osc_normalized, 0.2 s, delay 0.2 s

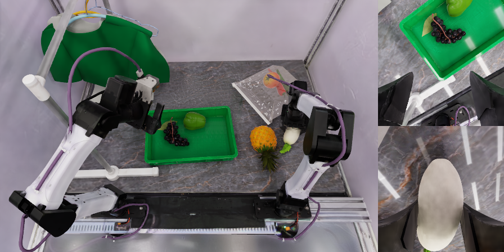R 322 -405 31, 17 -31 -94, -30 -92 25, 55. L 233 168 280, 58 -36 -73, -51 -86 2, 83. Camera -178 10 942, 50 3 -87, 1 -100 -3

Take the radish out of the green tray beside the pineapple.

[-0.006, -0.003, -0.003, 0.000, 0.000, 0.000, -0.88, 0.000, 0.000, 0.000, 0.000, 0.000, 0.000, -0.99]
